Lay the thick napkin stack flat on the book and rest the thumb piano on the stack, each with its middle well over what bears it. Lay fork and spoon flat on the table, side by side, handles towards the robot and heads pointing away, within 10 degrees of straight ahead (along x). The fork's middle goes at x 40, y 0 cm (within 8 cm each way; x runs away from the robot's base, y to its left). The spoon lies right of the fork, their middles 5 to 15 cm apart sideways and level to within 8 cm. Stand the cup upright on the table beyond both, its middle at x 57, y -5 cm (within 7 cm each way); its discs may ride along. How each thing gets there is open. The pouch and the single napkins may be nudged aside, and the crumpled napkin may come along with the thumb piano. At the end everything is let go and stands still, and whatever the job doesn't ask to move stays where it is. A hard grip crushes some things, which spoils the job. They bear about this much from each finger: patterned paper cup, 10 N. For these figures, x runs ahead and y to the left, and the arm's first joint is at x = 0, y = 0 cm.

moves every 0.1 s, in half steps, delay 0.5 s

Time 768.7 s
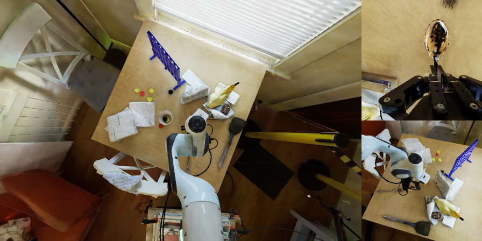C586 R513727250501600499402501482008e512595151

R518466391498386504492
R515486397498386502493
R515496407500384502493
R515498413502384504493
R515494417504384504493
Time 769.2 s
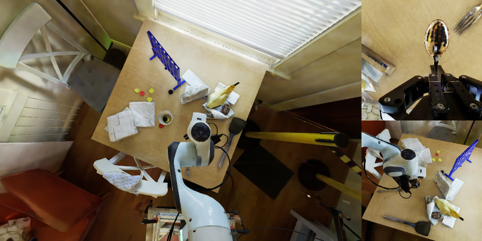C586 R516714241501600500422501437008e516585142

R517492419504384504493
R517490419504386502493
R517488419506386502493
R517488419506384502493
R519488419506384502493
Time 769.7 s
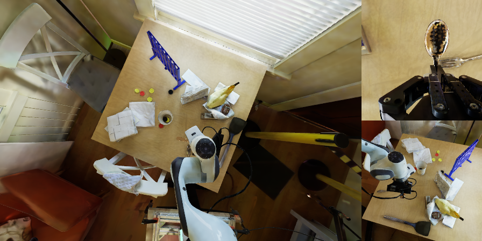C586 R519714225501600497483498401008e520578131

R519488421506384502493
R520494425506386502493
R518502429504388502493
R512538448504404502493
R507570464504416502493
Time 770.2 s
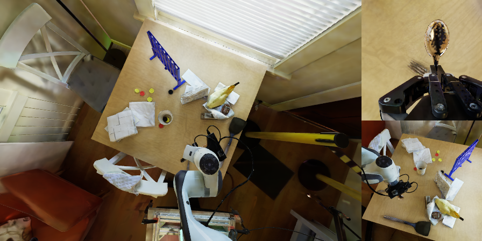C586 R522715211500600497554498416008e521574123

R503590482504436502493
R500602496504452506493
R494588508504470508493e580550571
R490570514502482508493e572546560
R493552520504494508493
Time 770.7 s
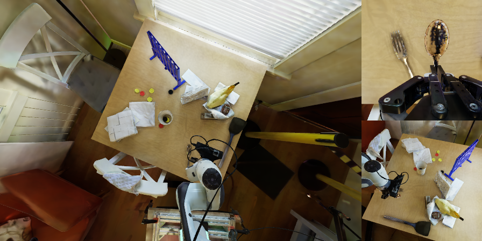C586 R525718200501600498593498464008e521571117

R495538528504500506493
R495522528504502504493
R495512526504504504493e525518515
R499504524504504502519e518512509
R499500522504504502519
